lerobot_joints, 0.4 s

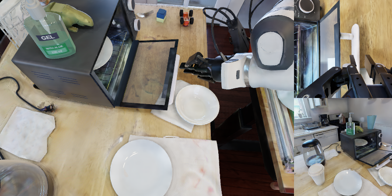R joints -20 1 27 -166 -132 137 61, 401 -40 60, 67 -43 -61, -64 8 -76, 23. Camera 509 346 574, 2 -46 -89, -100 -7 1
{"j1.pos": -19.7, "j2.pos": 0.7, "j3.pos": 26.7, "j4.pos": -166.0, "j5.pos": -132.0, "j6.pos": 136.9, "j7.pos": 61.5, "grip.pos": 26}

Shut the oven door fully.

{"j1.pos": -20.4, "j2.pos": 5.2, "j3.pos": 24.9, "j4.pos": -163.5, "j5.pos": -135.2, "j6.pos": 134.8, "j7.pos": 61.7, "grip.pos": 26}
